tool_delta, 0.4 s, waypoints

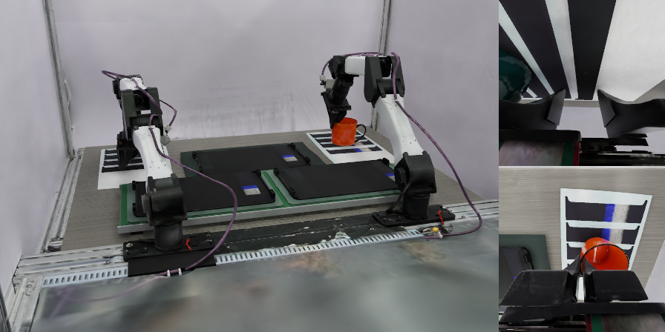R 301 487 1604, -13 86 50, 97 0 24, 5. L -396 539 1372, -1 100 2, 24 2 -97, 68. Camera 565, 0 38 93, 100 0 0

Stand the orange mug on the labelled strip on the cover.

R521499458500505500495 L500500500500500500501
